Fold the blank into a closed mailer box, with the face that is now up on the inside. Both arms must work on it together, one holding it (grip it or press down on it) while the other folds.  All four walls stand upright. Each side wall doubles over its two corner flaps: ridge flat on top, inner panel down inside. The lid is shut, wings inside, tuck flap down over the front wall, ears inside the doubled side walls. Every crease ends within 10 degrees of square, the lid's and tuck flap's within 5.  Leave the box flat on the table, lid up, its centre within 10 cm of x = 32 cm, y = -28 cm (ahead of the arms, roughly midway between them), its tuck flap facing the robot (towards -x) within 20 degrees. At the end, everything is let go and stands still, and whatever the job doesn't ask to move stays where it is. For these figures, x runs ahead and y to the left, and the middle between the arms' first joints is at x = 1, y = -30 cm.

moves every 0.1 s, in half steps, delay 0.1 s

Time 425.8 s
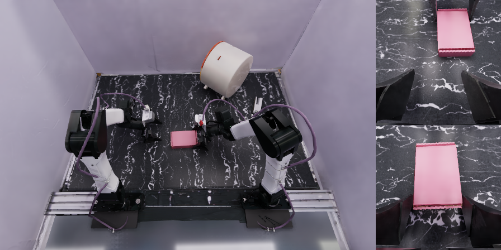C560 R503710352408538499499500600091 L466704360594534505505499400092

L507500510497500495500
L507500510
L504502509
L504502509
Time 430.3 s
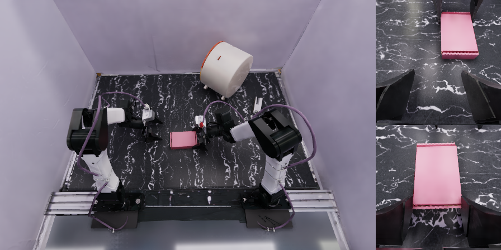C560 R502710351407537500499498600083 L467704361595531505506497400092

R504508495
R503506498
R503506498
R503506498
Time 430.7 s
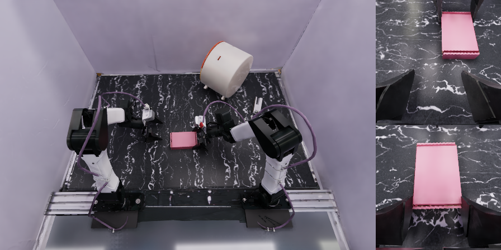C560 R502710351407537499499499600083 L467704361595531505506497400092

R503504501499500498494
R501504502499500498494
R502504503499500498493
R501504504
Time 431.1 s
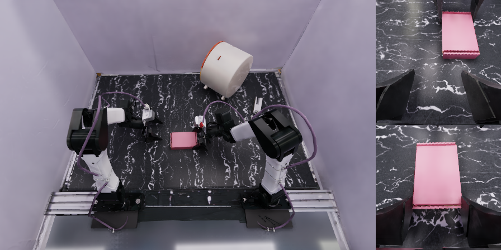C560 R502710350407537499499499600083 L467704361595531505506497400092

R501506504497500499504
R502508503
R502510503494502499500
R501512502492502498500
R502512499493500500500
R502512496494500499500
R502512492494500499500
R502512489494500499500
R502512484494500499500
R502512482494500499500
R502514482492500498500
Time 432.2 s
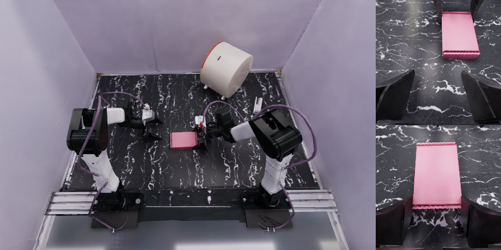C560 R503710350407538499498499600083 L467704361595531505506497400092

R503514483492500498500
R502514484492500498500
R502514484492500498500
R502514484492502498500
R502514484492500498500
R502514484492500498500
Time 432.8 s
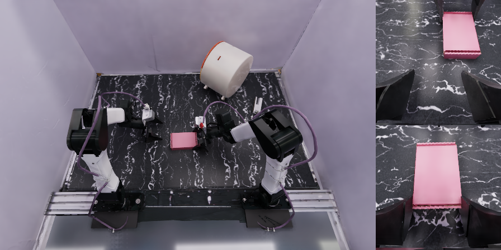C560 R503710350407537499499499600083 L467704361595531505506497400092

R501514487493500497500
R501514487493500497500
R501510490494500499514
R501506494
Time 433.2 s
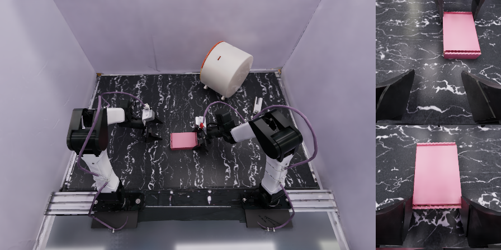C560 R503710350407537499499499600084 L467704361595531505506497400092

R502500499499500498505
R498492511
R498490511504502499500
R498488511507502500500
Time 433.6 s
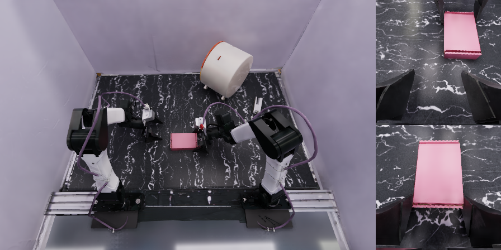C560 R503711348408538498498500600090 L467704361595531505506497400092

R498488511508502502500
R498486511510502501500
R498488511508502502500
R498488511508502502500
